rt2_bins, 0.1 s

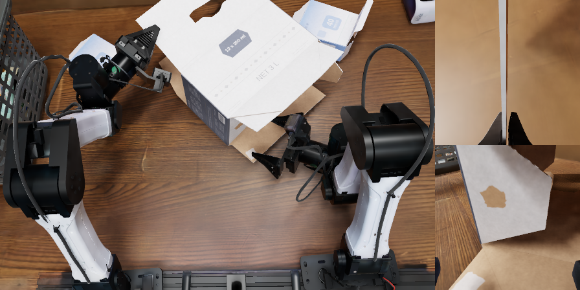R 306 -110 50, 48 86 -18, 85 -51 -13, 100. L 526 120 198, 73 -68 5, 28 23 -93, 2. Camera 9 -30 870, 33 4 -94, -7 -99 -7

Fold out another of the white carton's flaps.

0 132 135 127 125 123 129 5 128 128 128 128 128 128 255
